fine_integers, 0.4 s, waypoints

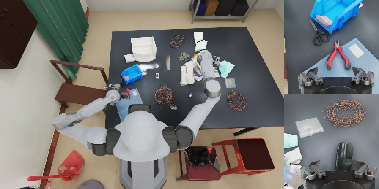R 548 -646 92, -22 -48 -85, -90 44 -1, 90. L 452 152 71, 47 -12 -87, -26 -97 0, 90. Camera -142 -8 1231, 46 -1 -89, -4 -100 -1
54810,-64629,9228,13946,-22505,4140,8980,45242,15177,7130,29535,-3952,7730,8980

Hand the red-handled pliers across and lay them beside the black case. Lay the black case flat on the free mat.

55387,-65251,8828,12756,-23045,3663,8980,45427,14770,6530,29563,-3967,7652,8980
